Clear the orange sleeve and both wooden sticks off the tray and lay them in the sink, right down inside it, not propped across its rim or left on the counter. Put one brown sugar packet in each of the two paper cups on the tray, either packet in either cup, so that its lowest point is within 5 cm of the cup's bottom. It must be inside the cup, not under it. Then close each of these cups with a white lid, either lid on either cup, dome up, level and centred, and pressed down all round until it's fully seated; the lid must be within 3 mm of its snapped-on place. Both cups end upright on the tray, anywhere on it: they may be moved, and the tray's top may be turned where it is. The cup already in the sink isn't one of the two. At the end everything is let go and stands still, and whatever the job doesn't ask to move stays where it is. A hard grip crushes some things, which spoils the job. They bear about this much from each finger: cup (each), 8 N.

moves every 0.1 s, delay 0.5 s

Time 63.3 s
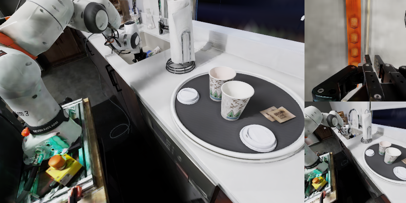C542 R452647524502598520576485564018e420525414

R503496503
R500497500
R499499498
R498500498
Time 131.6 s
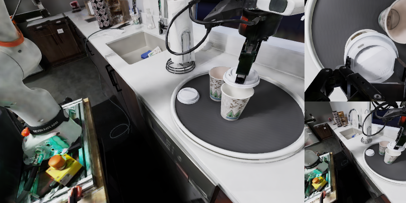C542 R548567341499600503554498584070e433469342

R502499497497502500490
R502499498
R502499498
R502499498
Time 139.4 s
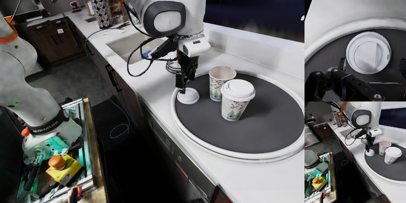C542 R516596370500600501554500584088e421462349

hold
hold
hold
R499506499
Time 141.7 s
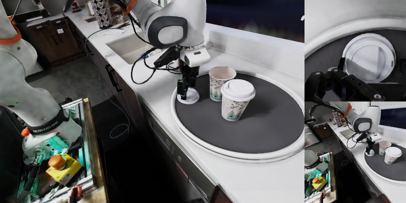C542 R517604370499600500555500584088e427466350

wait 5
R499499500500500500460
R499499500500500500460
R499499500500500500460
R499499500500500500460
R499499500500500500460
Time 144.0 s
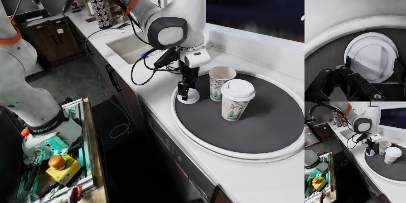C542 R517603369500600500554500584070e425464350

R527442496
R547465493
R562483491501500503490
R567497491501500503490
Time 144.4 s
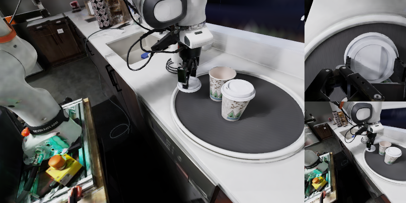C542 R518583369501600500554499584070e416460348

R567506492501500504490
R555510496501500504490
R544509500501500504490
R529507503501500504490
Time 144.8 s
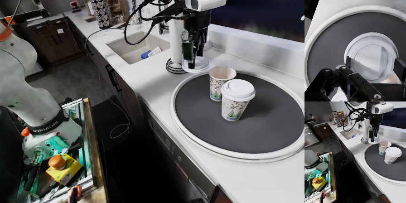C542 R526565366503600500554499584070e414459347

R518504505502500504490
R511502505502500503490
R507502504502500503490
R505502504502500503490
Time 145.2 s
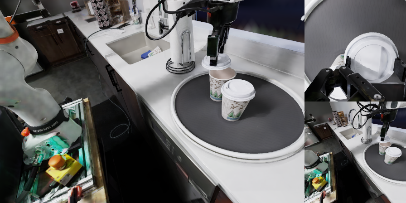C542 R541566363503600499554499584070e424464348

R505503504502500503490
R505503504502500502490
R505503504
R503502503
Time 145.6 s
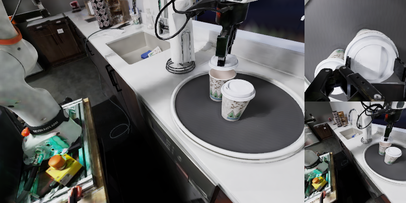C542 R544566363502600499554500584070e429467349

R501500502
hold
R499498501
R498498501
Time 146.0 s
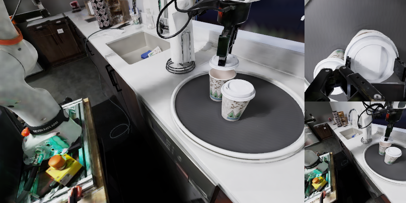C542 R545567363500600500554500584070e430467349

R498499500
R498499500
R498499499
R498499499
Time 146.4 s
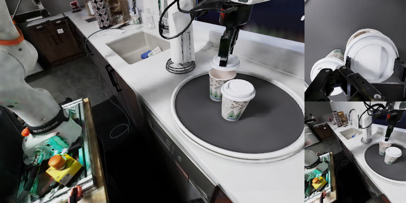C542 R546567364500600500554500584070e431468349

R498499499
R498499500
R498499500
R498499500
R498499500
R498500500
R498500500
R497501500
R498501500
R498501499
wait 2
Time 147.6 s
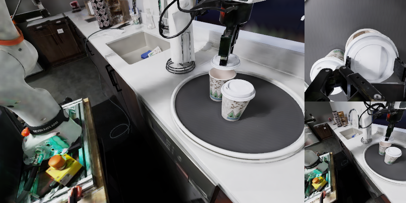C542 R546567364500600501554499584070e431468349

hold
R500510500
R500518499
R501518499
R503521500
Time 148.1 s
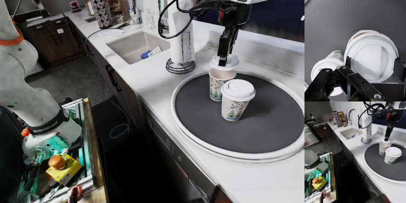C542 R545567364500600501554500584070e431468349

R506521500
R507518500
R508518500
R509517500
R509516501
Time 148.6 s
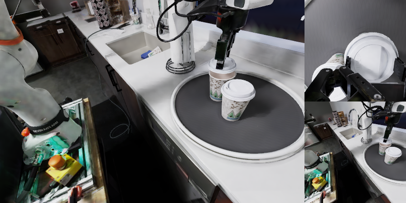C542 R543571364498600500554501584070e431468349

R508516500
R508516500
R507515500
R507515500
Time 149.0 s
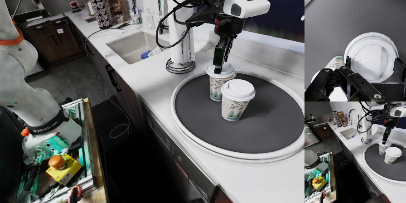C542 R543574364499600500554500584070e431468349

R506514500
R506514500
R507511501
R508510501
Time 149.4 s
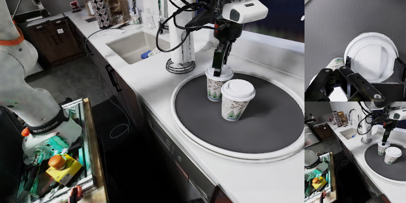C542 R543577363499600500554500584070e432469349

R508510501
R508510501
R507510501
R506510500
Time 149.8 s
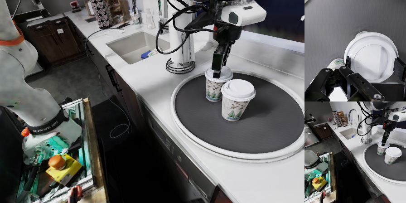C542 R542578363499600500554500584070e432469349

R505510500
R504511500
R503505500
R503499500
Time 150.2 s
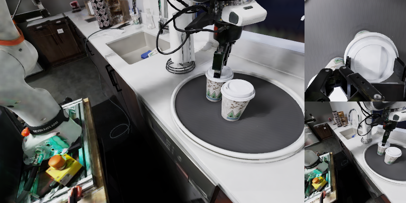C542 R543578364500600500554500584070e432469349

R503499500500500501518
R503499500500500501518
R503499500500500501518
R503499500500500501512
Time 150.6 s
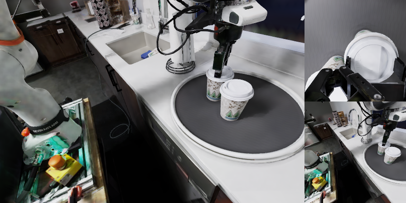C542 R543578364500600501554499584070e432469349

R503498500
R503497500
R503497500
R502498500
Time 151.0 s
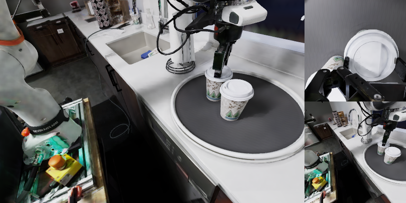C542 R543578364500600501554499584084e432469349

hold
hold
hold
hold
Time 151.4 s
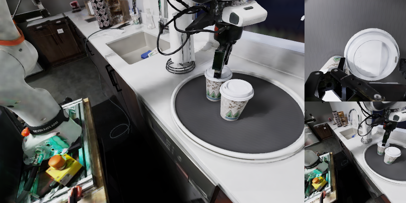C542 R544578364500600501554499584088e432469349

R499490500
R499480500
R498462498499500499500
R496446495499500498500
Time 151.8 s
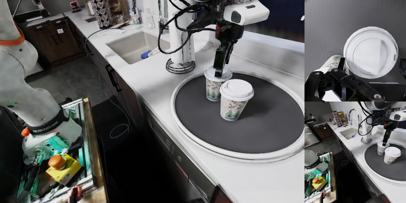C542 R544577364499600501554500584088e433469349

R489436485497500495500
R483431475495500493500
R478436467493500491500
R473444462492500491500
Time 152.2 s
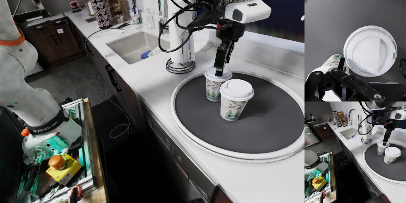C542 R545575363499600500554500584088e431469349

R472458466492499492500
R472469471493499493500
R477480478494499495500
R481487483495499495500
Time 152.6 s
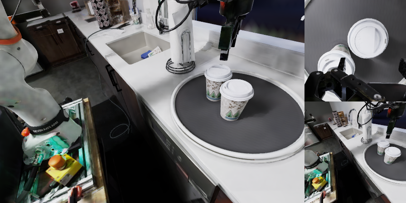C542 R545556359505600499555498584088e425464348

R486494488496499496500
R490498491496499497500
R493501493496499497500
R495501494497499497500
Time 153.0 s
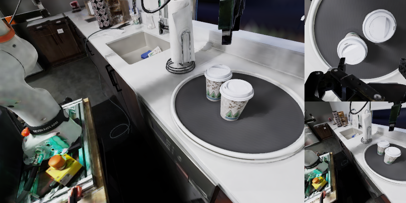C542 R540543351511599494555499584088e415459346

R495501495497499497500
R496500495497499497500
R495500496497499497500
R495499498
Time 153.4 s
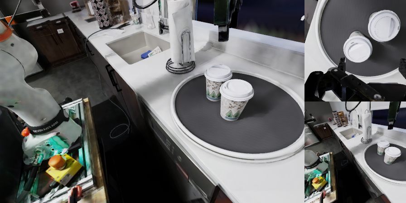C542 R538542349511599493555499584088e412458345

R496499499
R498499501
hold
R502501501
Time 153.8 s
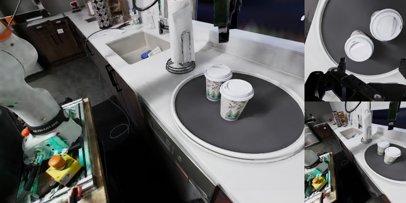C542 R538542348513599491554500584088e411457345

R502501500
R503501499
R503501499
R503501499
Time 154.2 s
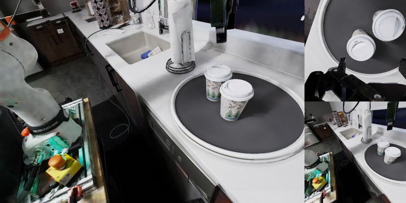C542 R536542348514598491553500585088e409457345

R503501500
R503501501
R503501501
R503501501
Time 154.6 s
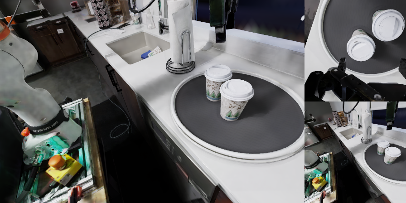C542 R536542348514598490554500584088e409457345

R502500500
R502500500
R502499500
R502498500
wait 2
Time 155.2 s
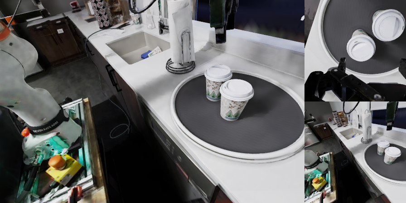C542 R537542348514599490554500584088e409457345

hold
hold
hold
hold
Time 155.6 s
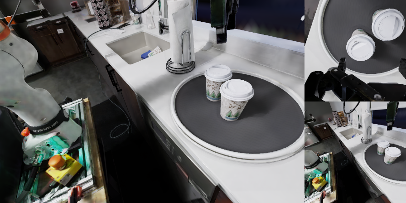C542 R537542348515598490554500584088e409457345

hold
hold
hold
hold
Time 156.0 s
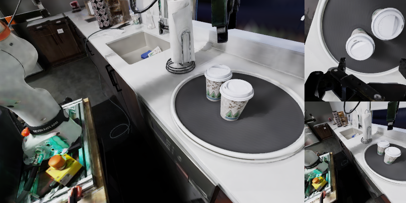C542 R537542348515598490554500584088e409457345

hold
hold
hold
hold
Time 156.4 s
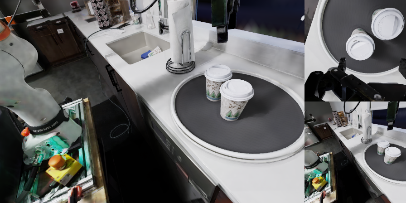C542 R537542348515598490554500584088e409457345

hold
hold
hold
hold
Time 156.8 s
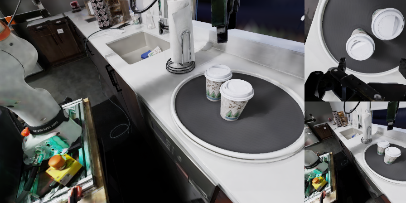C542 R537542348515598490554500584088e409457345

done
